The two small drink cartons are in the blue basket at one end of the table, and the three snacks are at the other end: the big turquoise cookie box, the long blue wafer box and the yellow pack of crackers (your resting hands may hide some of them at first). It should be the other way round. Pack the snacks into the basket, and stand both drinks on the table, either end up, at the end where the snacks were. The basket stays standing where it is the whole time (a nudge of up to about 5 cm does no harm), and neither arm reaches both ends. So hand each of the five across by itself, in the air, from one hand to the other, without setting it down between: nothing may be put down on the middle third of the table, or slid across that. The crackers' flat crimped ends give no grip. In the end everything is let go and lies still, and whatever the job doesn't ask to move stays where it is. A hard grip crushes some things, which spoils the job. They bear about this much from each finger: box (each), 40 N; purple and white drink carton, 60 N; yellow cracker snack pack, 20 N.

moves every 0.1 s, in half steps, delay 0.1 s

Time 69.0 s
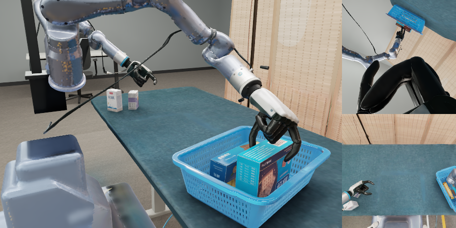C518 R561570401500600500568500427075e501483443 L476560564544499410580547538077e380483601

R505426503
R505436504
R503458504
R503472504
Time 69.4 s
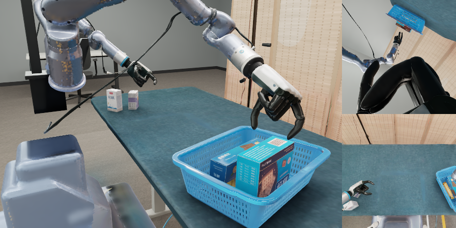C518 R562557401500600500568500427076e499473441 L476560564544499410580547538077e380483601

R498488504
R501494503
hold
hold
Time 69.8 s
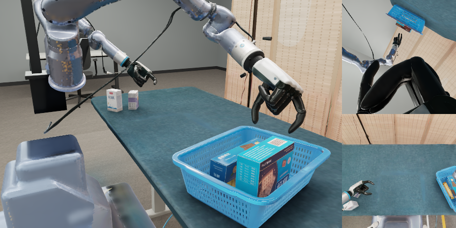C518 R562555401500600500568500427076e499471441 L476560564544499410580547538077e380483601

hold
hold
hold
hold
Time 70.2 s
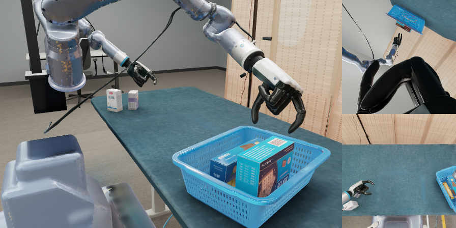C518 R562555402500600500568500427076e499471441 L476560564544499410580547538077e380483601

hold
hold
hold
hold
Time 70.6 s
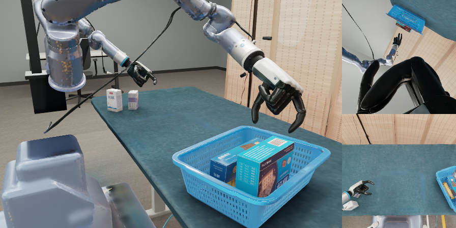C518 R562555402500600500568500427076e499471441 L476560564544499410580547538077e380483601

hold
hold
hold
hold
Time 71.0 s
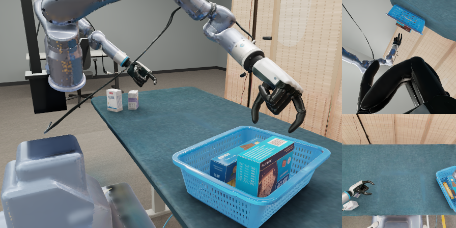C518 R562555402500600500568500427076e499471441 L476560564544499410580547538077e380483601

done
